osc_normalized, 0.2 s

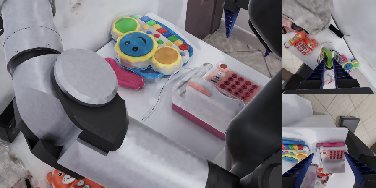R 265 -271 112, -1 26 -96, -100 -4 0, 103. L 469 175 229, 10 -1 -99, 84 -54 9, 26. Camera -75 510 877, 43 -49 -76, -75 -66 0

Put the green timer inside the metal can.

[0.000, 0.000, 0.000, 0.000, 0.000, 0.000, -1.00, -0.070, -0.203, 0.001, -0.026, -0.034, -0.014, 1.00]
